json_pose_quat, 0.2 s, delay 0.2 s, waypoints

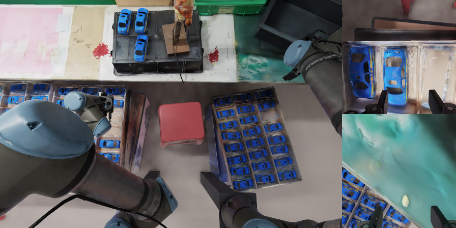R 618 -486 49, 0 0 -100, 64 -77 0, 64. L 496 435 -115, 16 0 -99, -99 0 -16, 56. Camera 292 58 758, 18 2 -98, 1 -100 -2
{"right": {"position": [0.618, -0.486, 0.049], "rotation": [0.000, 0.940, 0.341, -0.002], "gripper": 0.064}, "left": {"position": [0.496, 0.435, -0.115], "rotation": [0.057, -0.703, 0.707, -0.059], "gripper": 0.056}}

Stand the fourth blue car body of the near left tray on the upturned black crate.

{"right": {"position": [0.618, -0.486, 0.050], "rotation": [0.001, 0.940, 0.342, -0.002]}, "left": {"position": [0.528, 0.435, -0.154], "rotation": [0.059, -0.699, 0.710, -0.059]}}
